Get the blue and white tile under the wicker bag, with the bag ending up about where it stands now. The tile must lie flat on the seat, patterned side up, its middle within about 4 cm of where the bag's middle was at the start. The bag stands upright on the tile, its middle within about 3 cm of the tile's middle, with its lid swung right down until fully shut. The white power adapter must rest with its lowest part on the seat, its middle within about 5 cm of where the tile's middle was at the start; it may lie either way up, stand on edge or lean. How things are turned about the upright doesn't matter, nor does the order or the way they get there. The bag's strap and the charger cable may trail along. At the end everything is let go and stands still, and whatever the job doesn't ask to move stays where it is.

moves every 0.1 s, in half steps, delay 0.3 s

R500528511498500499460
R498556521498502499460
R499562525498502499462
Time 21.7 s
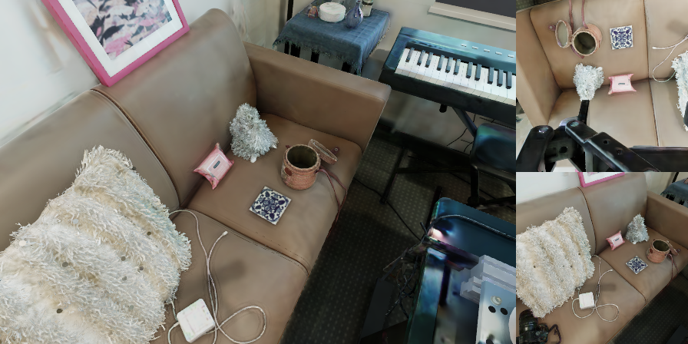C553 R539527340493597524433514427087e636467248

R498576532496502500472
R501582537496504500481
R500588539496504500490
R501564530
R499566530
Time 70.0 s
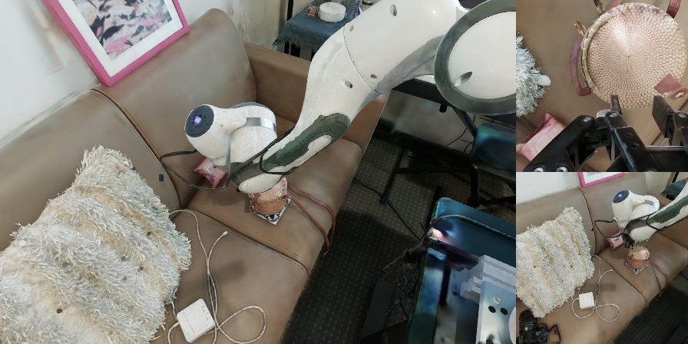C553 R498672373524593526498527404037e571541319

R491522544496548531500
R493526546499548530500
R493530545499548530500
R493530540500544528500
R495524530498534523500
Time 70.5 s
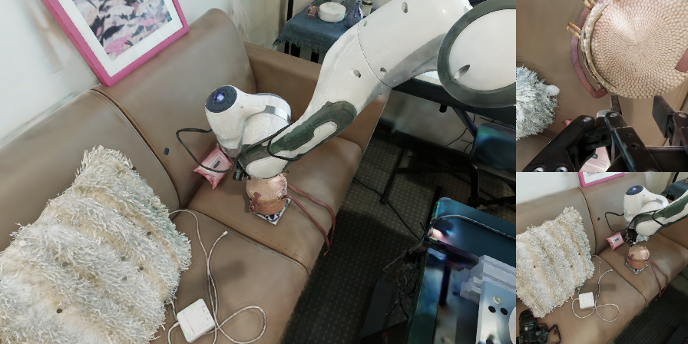C553 R497675381512597519465522409037e575543323

R494520526499530519500
R495514524498526516500
R494512521498526516500
R496512522499524514500
R498508516500518511500
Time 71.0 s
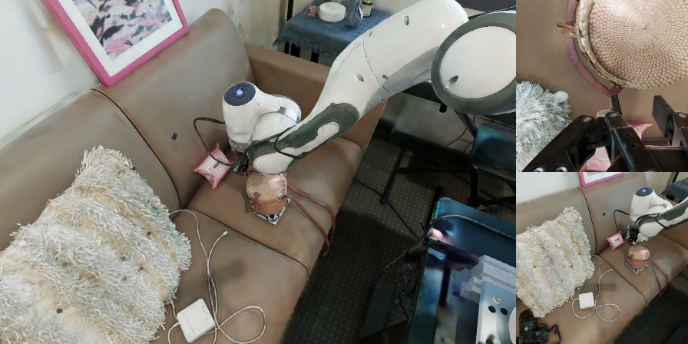C553 R496679387502598517444515419037e578548325

R498508516500516511500
R498510516500518511500
R500508517500518511500
R503508514499512508500
R503504510500508506500
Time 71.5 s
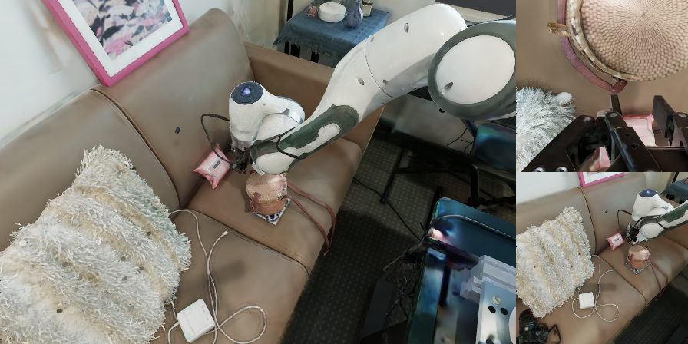C553 R495681389497598517434511426037e579551326

R503502508499506504500
R502500505
R502498505
R502500505
R503500503
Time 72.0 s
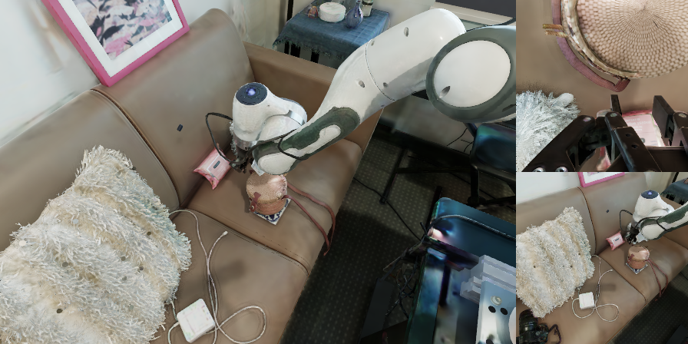C553 R495682391495598517430508429037e580552326

hold
hold
hold
hold
R499520497
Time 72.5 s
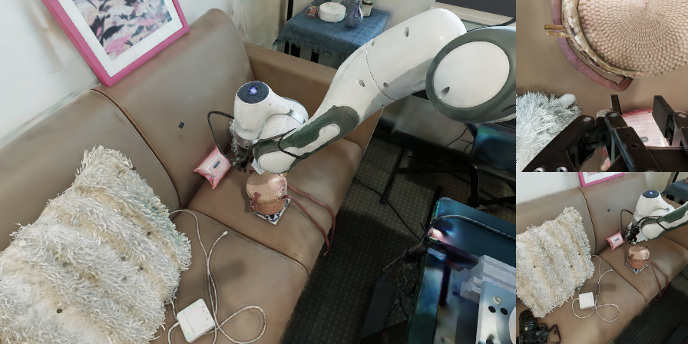C553 R495682391494598517429508430037e580553326

R501536496
R501538498
R505540493
R507536492
R507524494
R509514493
R516510487
R520508482
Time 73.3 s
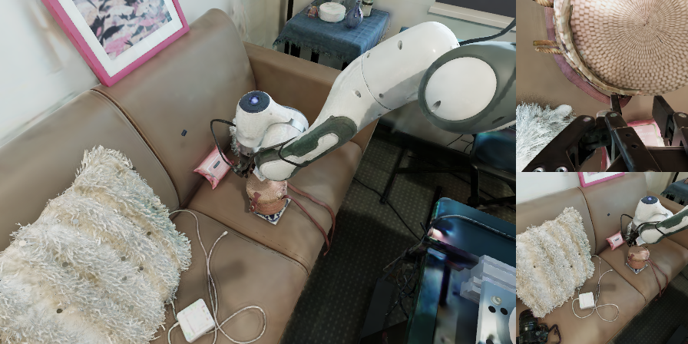C553 R496688390494598517429508430037e579556325

R518508481
R521504478
R527502474e499468502
R531502471e500462504
R533500470
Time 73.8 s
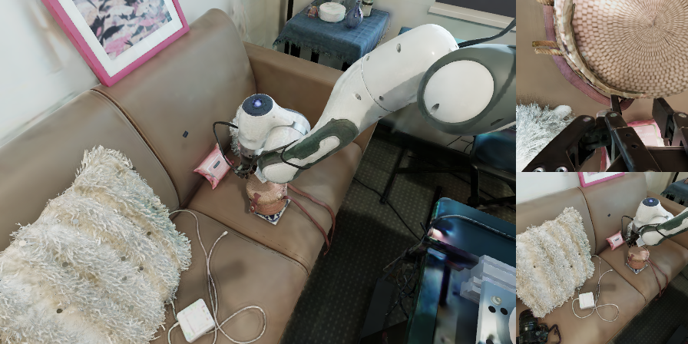C553 R496689389492598518430507429037e579556325

R529498470498502495500
R527496474496502494500
R524496477496502494500
R523496479498502495500
R523496481
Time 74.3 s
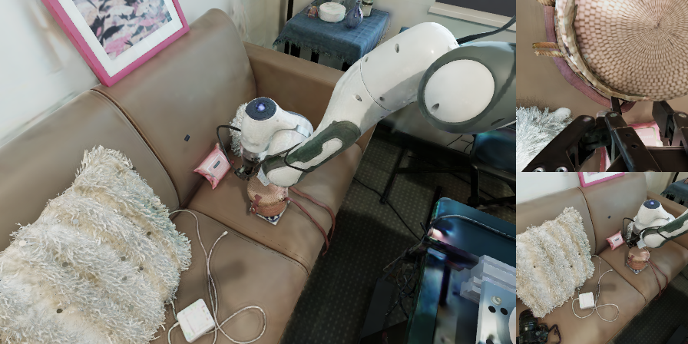C553 R498690388492598519430508429037e579555325

R521496480
R518496481
R514498486
R508500490
R504500495
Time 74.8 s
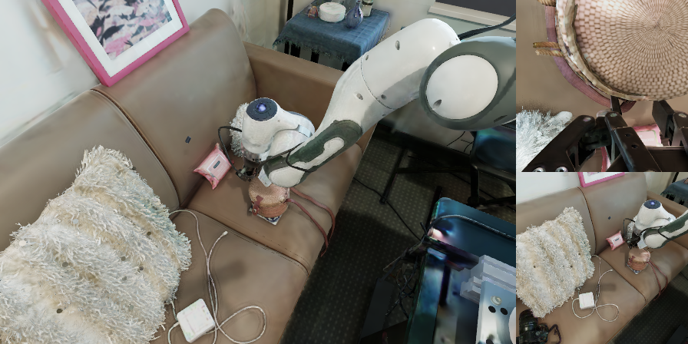C553 R499689387493598518429508430037e579553326

hold
hold
hold
R499502504
R499502504
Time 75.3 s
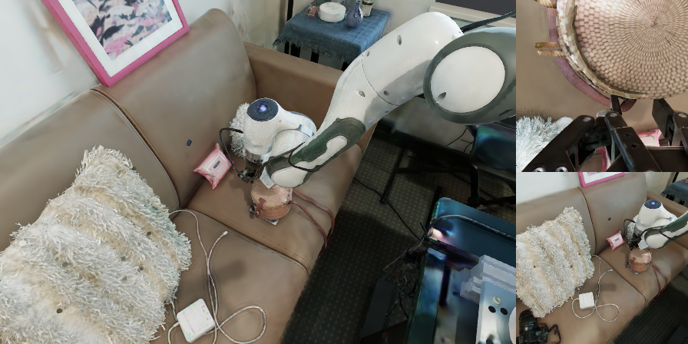C553 R501689385495598517429509430037e579551326

R499502504
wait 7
R497502501
R496502500
R496502500
R495478502498500499540
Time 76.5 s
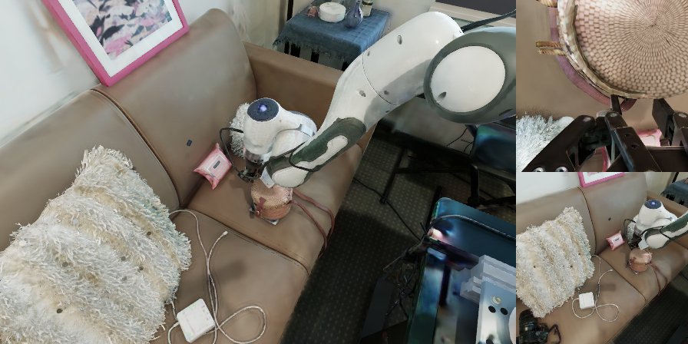C553 R501689386495598518429509430037e579550326

R491452505498500499540
R487430495499498502540
R486412482500498500540
R490422444494500498531
R496438412489504496522
R501456404487506495514
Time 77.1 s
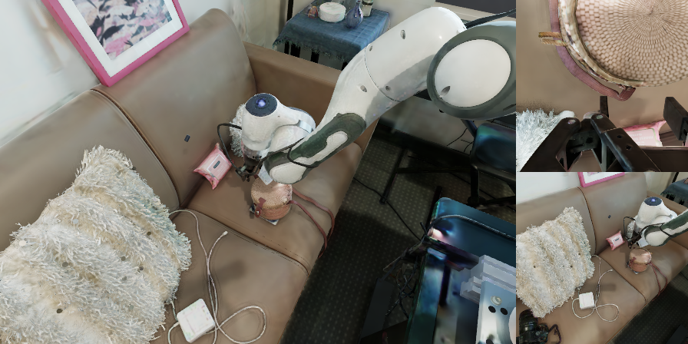C553 R498683386493598518429508430070e579547326

R506466397488508493505
R507470393488508493500
R505470388488508493500
R508470415491506494500
R508470415491506494500
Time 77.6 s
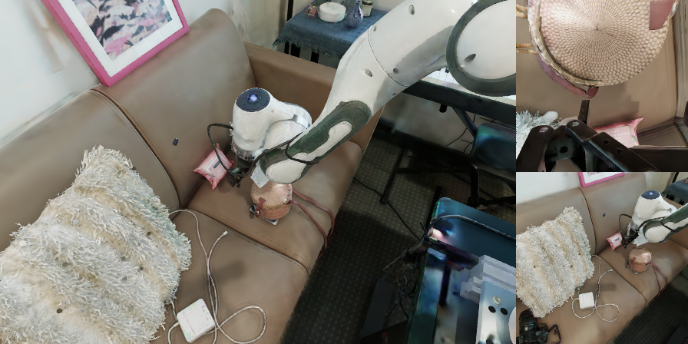C553 R495678373495599512427505432088e579539325

R506470412491508496500
R503470400489510496500
R505472420491508496500e482444474
R501476416491508494500e478450470
R499478416493508495500
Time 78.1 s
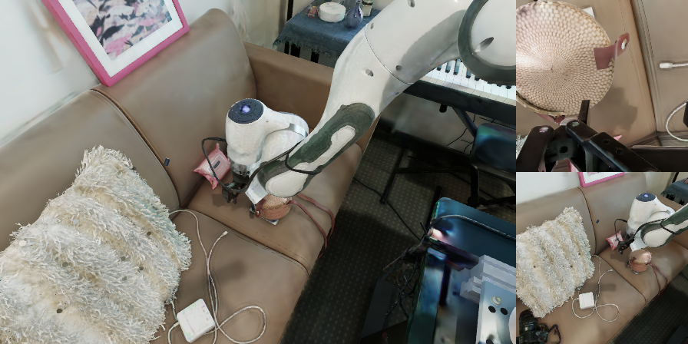C553 R493677356497600506425502434088e576534322

R495482408493508495500
R502484430495506496500
R496490428497506497500
R492494426497508497500
R486500415496508499500
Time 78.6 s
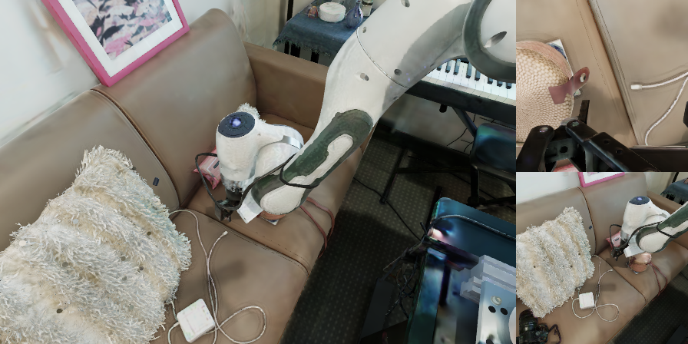C553 R491677343499600502423500436088e573531319

R490496434498506499500
R486504432500506500500
R479510432500508500500
R475520426501508503500
R480516443501508503500
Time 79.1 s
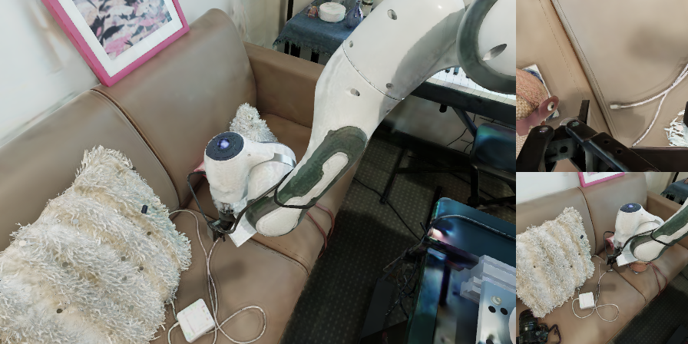C553 R487678330501600500421500438088e568531315

R474524440501506503500
R470528439500506504500
R462534433500508504500
R466528450500506504500e463520458
R460530448500506504500e461524452
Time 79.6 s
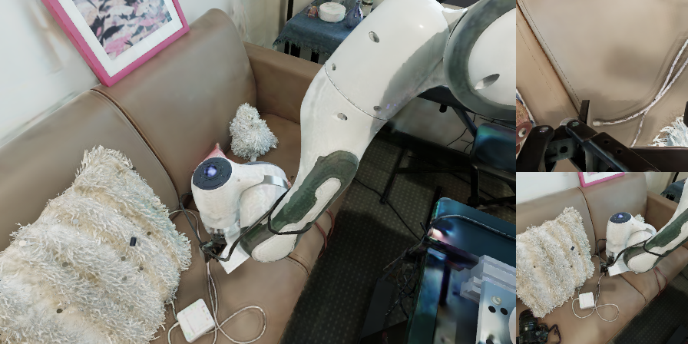C553 R484682317502600500420502440088e563533310

R457532445500506504500
R453536434502508505500
R461528450502506505500
R458532447502506505500
R455532444500508504500
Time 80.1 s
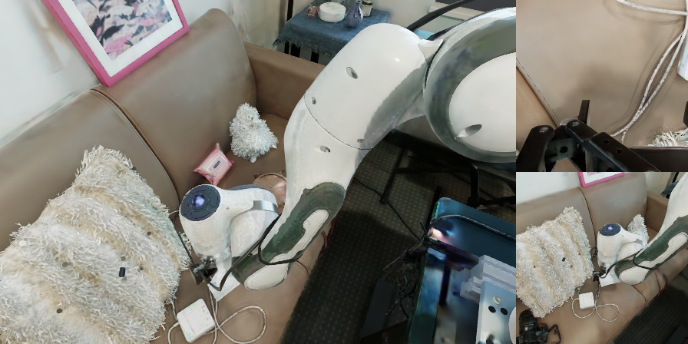C553 R479688303502600500418502442088e557538303

R452536436500508506500
R461530452500506504500
R461534452500506504500
R461534457500506504500
R461534457500508504500
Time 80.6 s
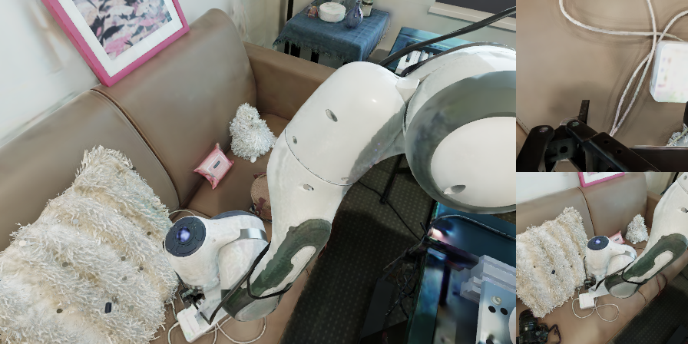C553 R474693293502600500417501444088e552543297

R464532460501506503500
R469526469501506503500
R474526479
R478524489
R481522495
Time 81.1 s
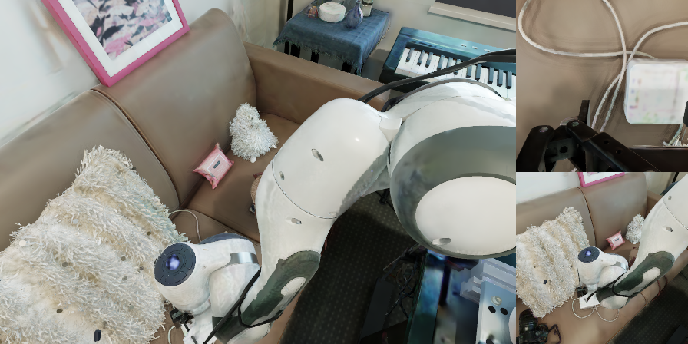C553 R468699283500600499416500446088e549550291

R483520495
R483518493
R484518492
R484518492
R486512492
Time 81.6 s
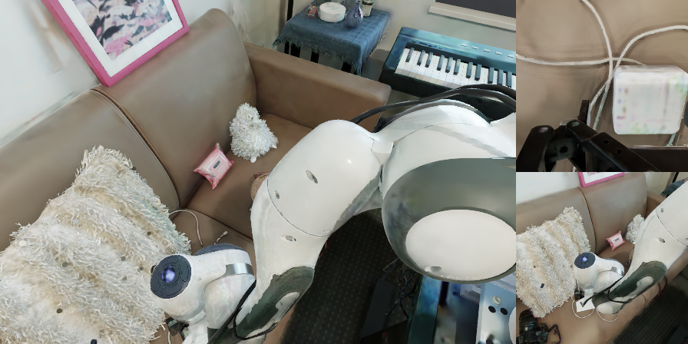C553 R466702282500600499416500446088e548555288

R489508496e491510473
R490504498
R491500501
R491498501
R493498502
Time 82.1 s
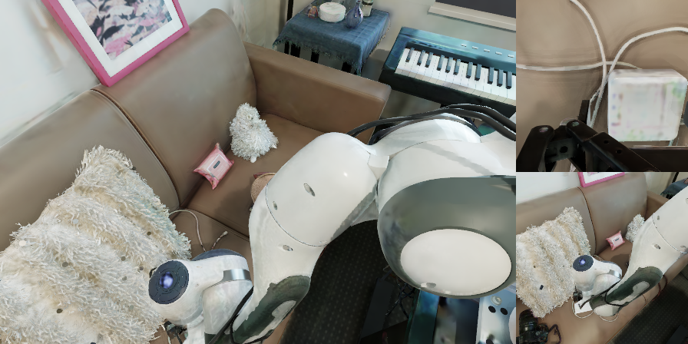C553 R466704281500600499415500448088e548557287

R493498502
R496498500
hold
hold
hold
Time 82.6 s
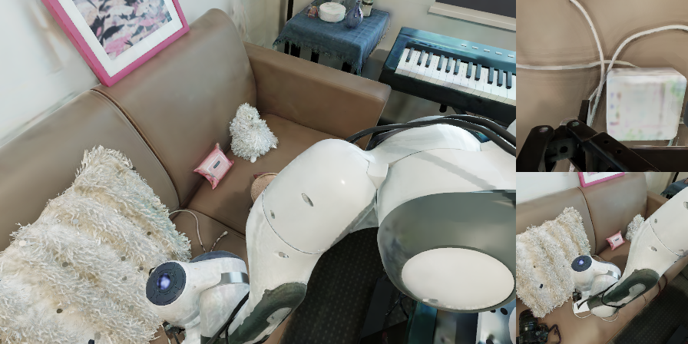C553 R465704281501600500415500447088e547557285

hold
hold
hold
hold
hold
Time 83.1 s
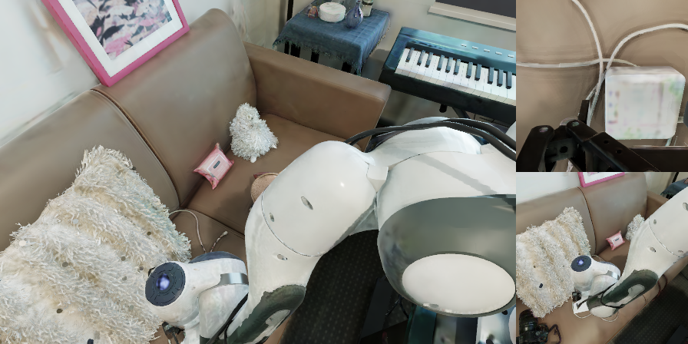C553 R464704281500600500415500447088e547557284

R500500494
R495502490
R492504486
R489504483
R490510487
R490516492
R493520497
R496526500
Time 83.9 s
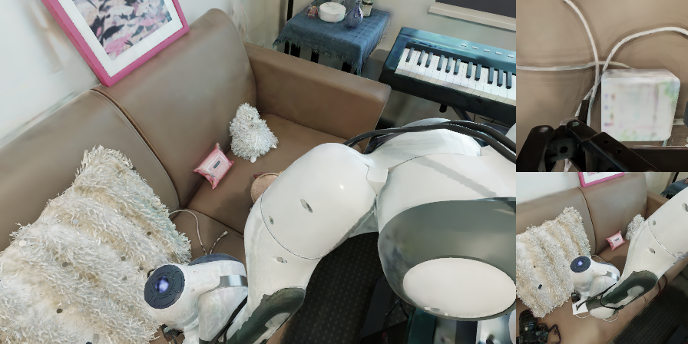C553 R464704279500600500415500447088e547558284

R496530500
R496530500
R494530500
R494530500e500536478
R493530502e501536477
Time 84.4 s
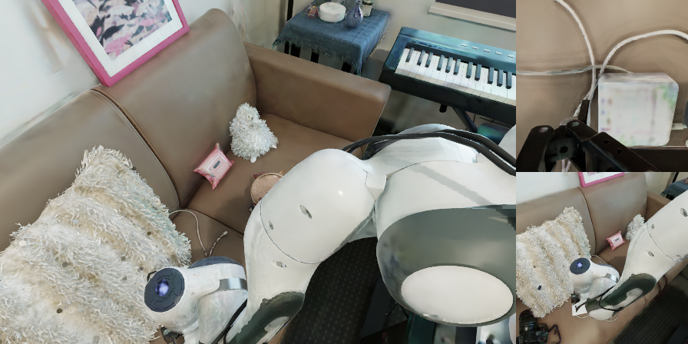C553 R464707278500600500415499447088e547560282

R491530501
R489530500
R491530501
R493532502
R494532504
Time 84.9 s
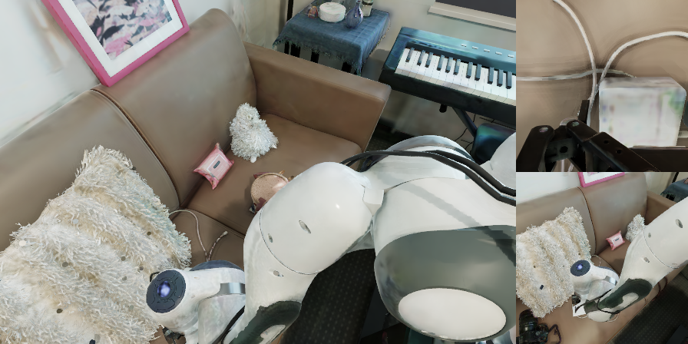C553 R464710278500600499415500447088e547563281

R494532504
R495526502
R495520502
R496514500
R495512502
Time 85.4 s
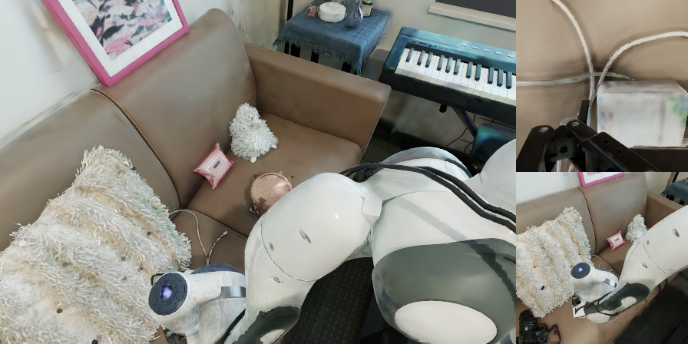C553 R463713278500600499415499447088e547566280

R496510500
R497510501
R502508501
R502504501
hold
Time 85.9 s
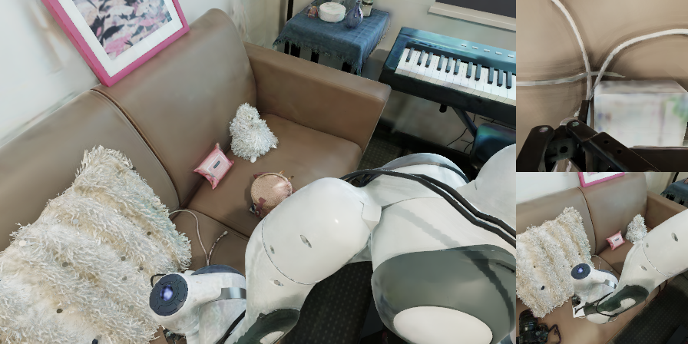C553 R463714278499600500415499447088e548568279

hold
hold
hold
hold
hold
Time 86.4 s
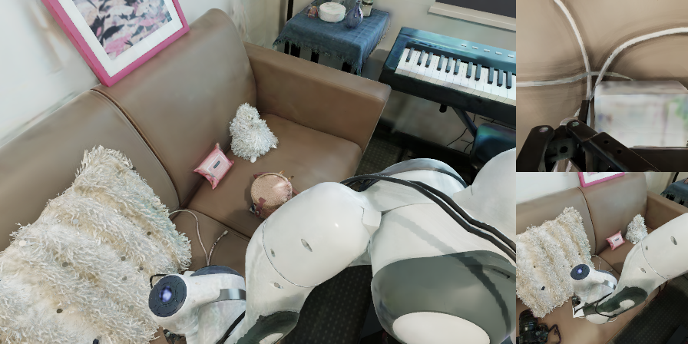C553 R463715279500600500415500447088e548570279

R501498496500502500460
R501498496500502500460
R501498496500502500460
R503500499500502500460
R503500499500502500460
R503500499500502500460
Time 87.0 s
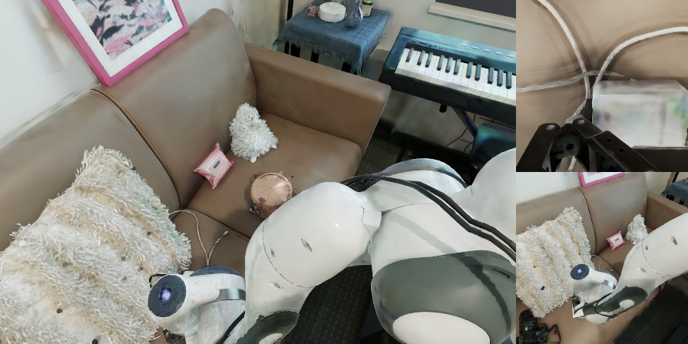C553 R462715279500600500415500447081e548570278

hold
hold
hold
hold
hold
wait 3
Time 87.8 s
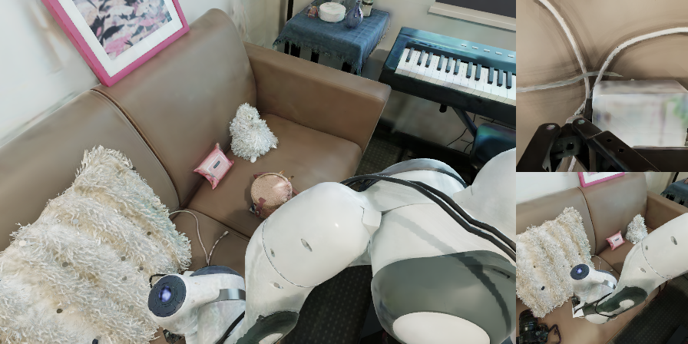C553 R462715279500600500415500448081e548570278

hold
hold
hold
hold
hold
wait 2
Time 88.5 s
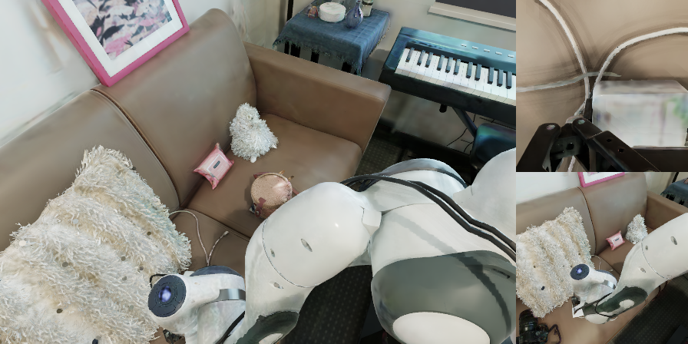C553 R462715279500600500415500448081e548570278

hold
R506480502
R509462504
R513438511
R510416523
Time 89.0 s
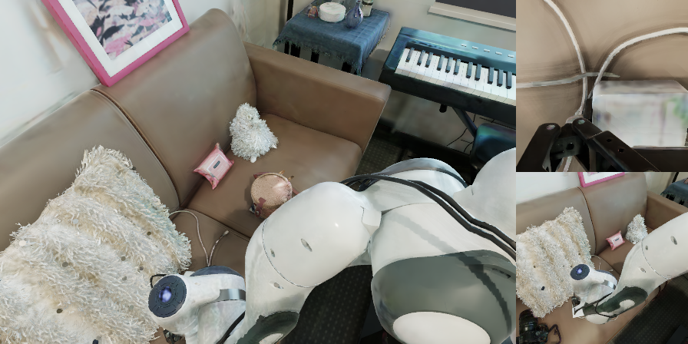C553 R463715278500600500415500448081e548568279

R511412547502502501490
R517416567504506501490
R515436570506520502490
R516456564507534503490
R516474569507544503490
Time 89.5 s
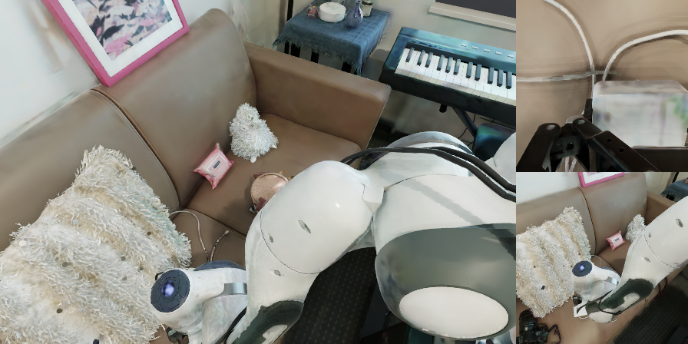C553 R466707280501600499414500450081e547559282

R514482574507548503490
R512486584507552503490
R511486592507552505490
R510484596507552505490
R510484596507552505490e503488508
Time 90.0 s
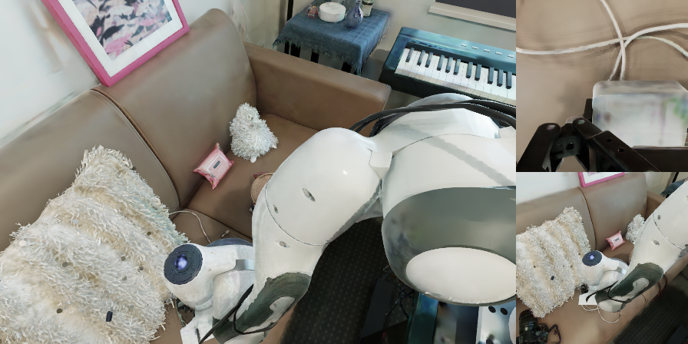C553 R473705293502600502403502475081e547552286

R508484594507554505490e502490507
R507484591507552505490
R504486588509552506490
R504486588509552506490
R504488589507552505490
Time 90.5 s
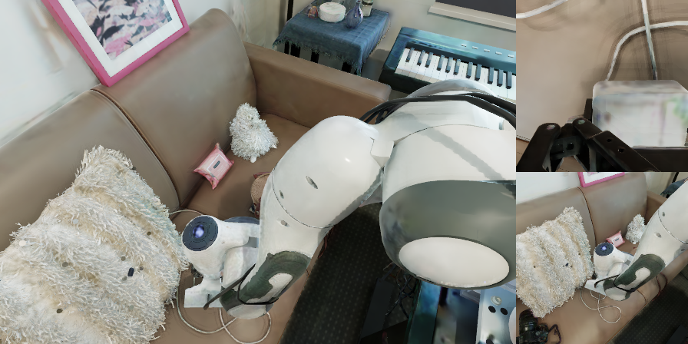C553 R480706311503600506401503510081e549552289

R504490589507552505490
R498492583506550507490
R492494574506550507490
R486496559507548505490
R480500546507548505490
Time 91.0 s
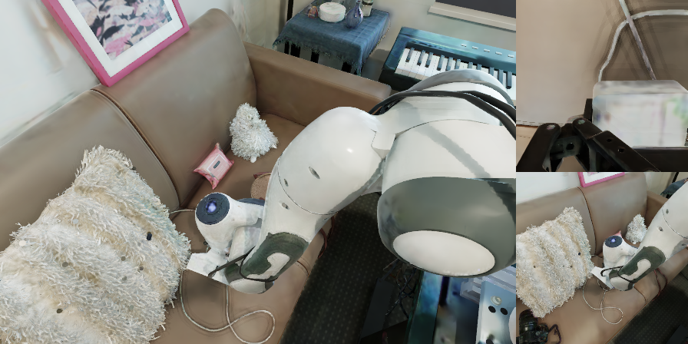C553 R487706329506599509412501548081e550552292

R484510547506532502490
R488520553504518501490
R494536560504508500490
R499548564
R492540548
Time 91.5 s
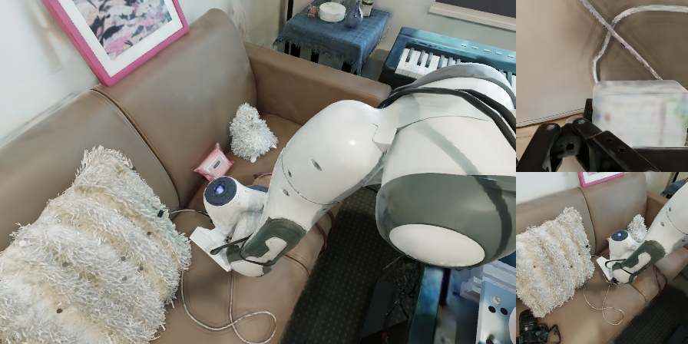C553 R490706337507599511426498567081e551553294

R488544541
R483542532
R479540531502492501490
R479532526502492501490
R478528524502492501490
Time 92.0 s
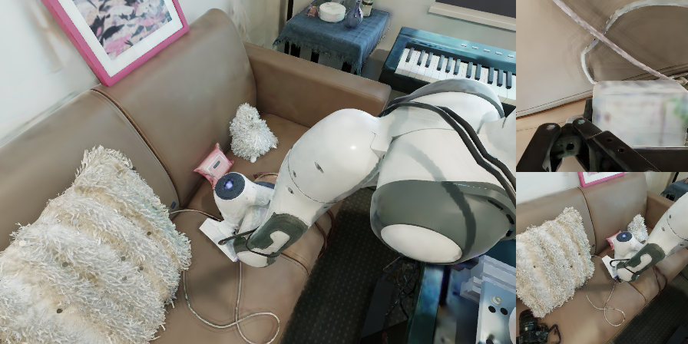C553 R495713345508599512429497570081e553560296

R478524524500492500490
R479520522500492500490
R479520522500490500490
R479518522500490500490
R479518520500490500490
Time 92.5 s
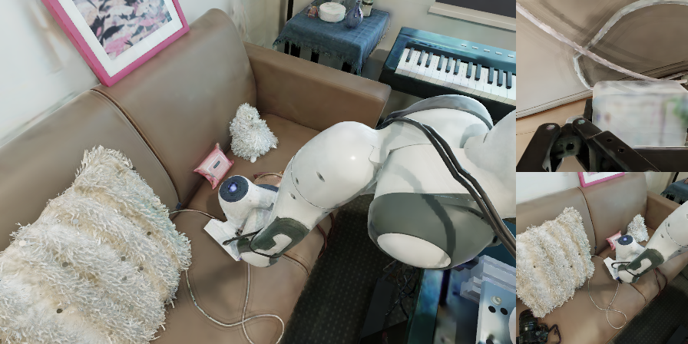C553 R497718347508599512429497571081e555566297

R479518520500492500490
R476512516500492500490
R475508514500492500490
R474504511500490500490
R474502511500490500490
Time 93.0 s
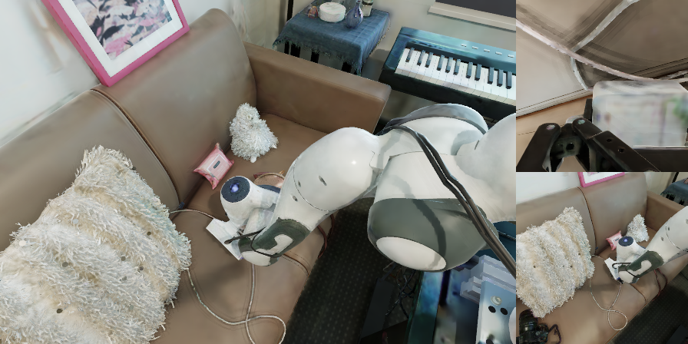C553 R498721349509599513429497571081e556569297

R475500509500490500490
R475500509500492500490
R472498511501492503490
R470494512502496505490
R470492512502496505490
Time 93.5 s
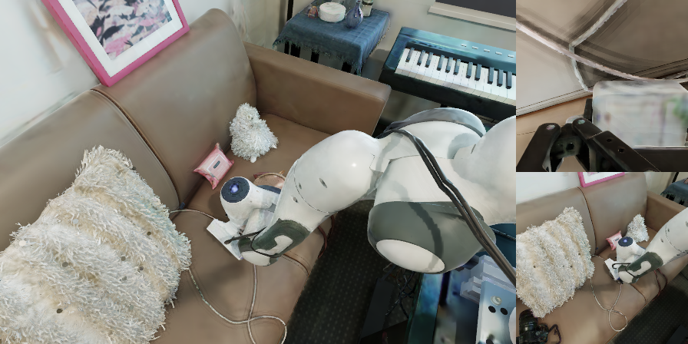C553 R499722349510599512428499569081e557571297

R477492510
R484492507
R492494503
hold
hold
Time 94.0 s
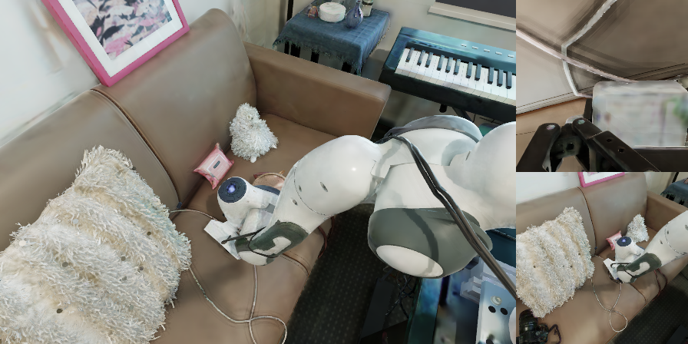C553 R495722351508599514426497567081e557573297

R503500497
R503500497
R503500497
R501500496
R501498496
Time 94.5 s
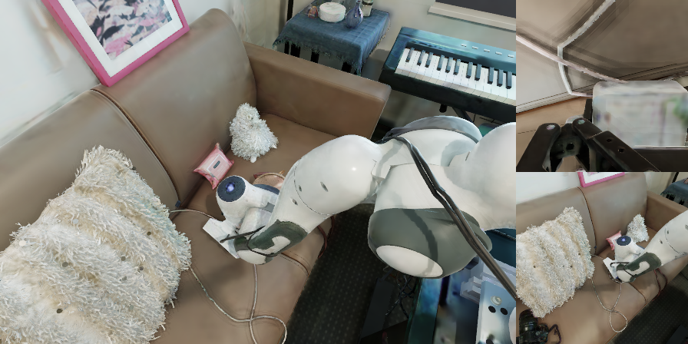C553 R495721351508599514426496567081e557573297

R501498496
R501498496
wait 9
R504494506
R509496510
R518500520
R526502527503500499490
R529502535
R532502538
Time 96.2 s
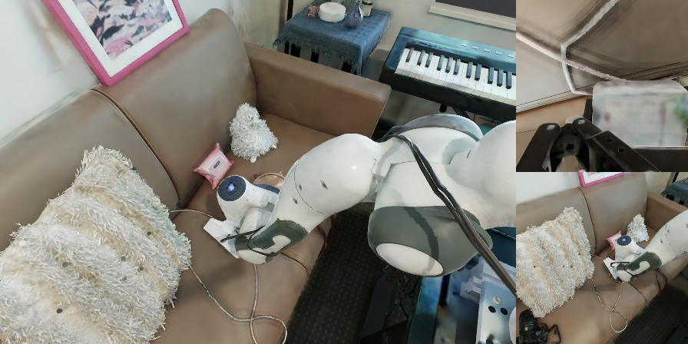C553 R496721351509599513427497568081e557573298

R536500544
R543500549505498498490
R548502553505498498490
R550502554506498496490
R552500555505496498490
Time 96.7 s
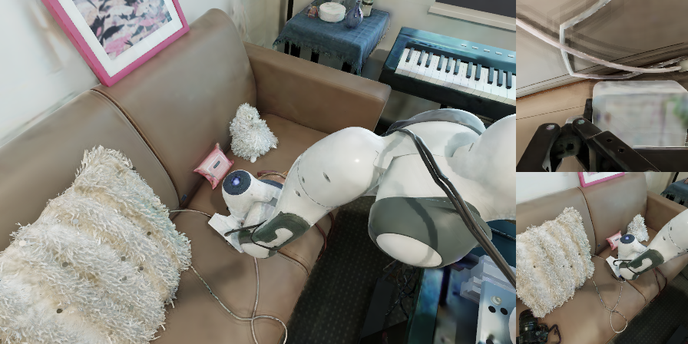C553 R499721355509599513427497569081e558572300

R553498557
R555500558502494501490
R555502558499494504490
R553506557498496506490
R552508555495496507490
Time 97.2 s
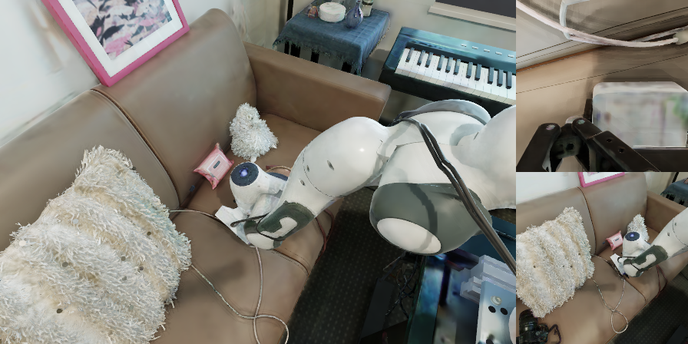C553 R504720361509599513428498569081e561570304

R552508553495496507490
R555508552495496507490
R559506553498496506490
R565510558495494507490e546504546
R572512569494496509490
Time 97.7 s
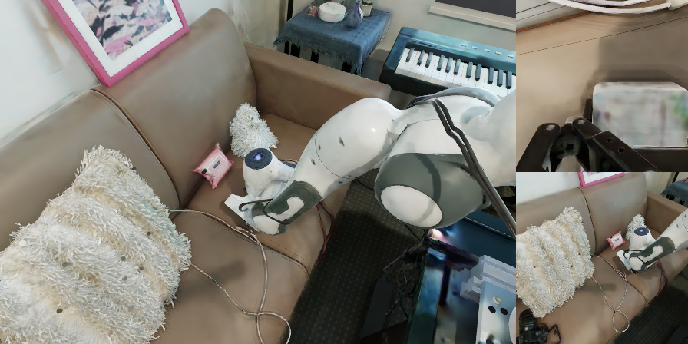C553 R509718367505600508428498569081e565568311

R575510570494498509490
R570514562495498507490
R564520551496496505490
R560518545496496505490
R560518545497496503490
